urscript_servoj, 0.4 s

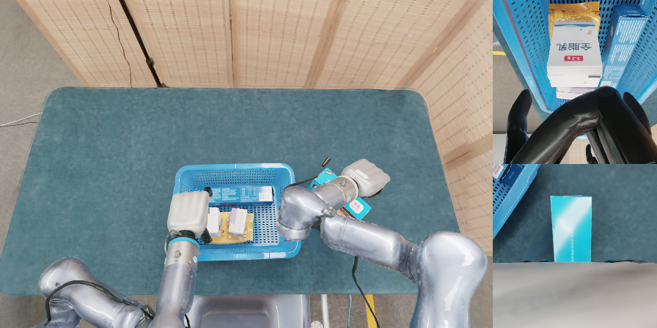R joints 75 -86 42 -81 41 107 -70, 446 -292 178, 11 11 -99, 68 -73 0, 60, tips -22 88 125, -34 137 136, -34 78 85, -46 79 69, -62 78 62. L joints -62 -111 -50 -128 6 118 89, 356 68 185, 3 -49 -87, 100 6 0, 99, tips 27 72 135, 37 157 132, 37 79 83, 48 81 66, 63 82 57. Camera 230 -16 856, 38 -1 -93, 3 -100 2
servoj([1.3061, -1.4981, 0.7284, -1.4188, 0.7142, 1.8702, -1.2278]) # right
rq_move(103) # right
set_thumb([-0.022, 0.088, 0.125]) # right
set_index([-0.034, 0.137, 0.136]) # right
set_middle([-0.034, 0.078, 0.085]) # right
set_ring([-0.046, 0.079, 0.069]) # right
set_little([-0.062, 0.078, 0.062]) # right
servoj([-1.0767, -1.9459, -0.8781, -2.2260, 0.1018, 2.0574, 1.5465]) # left
rq_move(0) # left
set_thumb([0.027, 0.072, 0.135]) # left
set_index([0.037, 0.157, 0.132]) # left
set_middle([0.037, 0.079, 0.083]) # left
set_ring([0.048, 0.081, 0.066]) # left
set_little([0.063, 0.082, 0.057]) # left

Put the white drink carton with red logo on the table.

servoj([1.3068, -1.4967, 0.7298, -1.4212, 0.7170, 1.8702, -1.2290]) # right
rq_move(81) # right
set_thumb([-0.022, 0.088, 0.124]) # right
set_index([-0.034, 0.136, 0.136]) # right
servoj([-1.0658, -1.9547, -0.8486, -2.2050, 0.1199, 2.0362, 1.5298]) # left
